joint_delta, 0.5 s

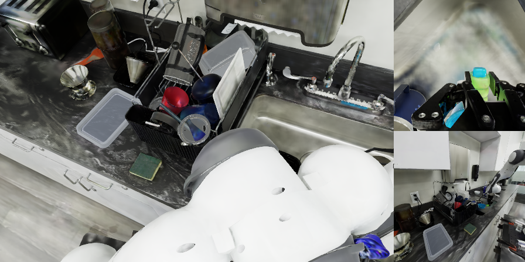R joints -53 41 3 -113 -4 153 -85, 384 -444 98, -1 3 -100, -60 80 3, 34. Camera 50 -221 1046, 48 26 -83, 27 -95 -14

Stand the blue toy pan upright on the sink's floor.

R505588489545483558495466
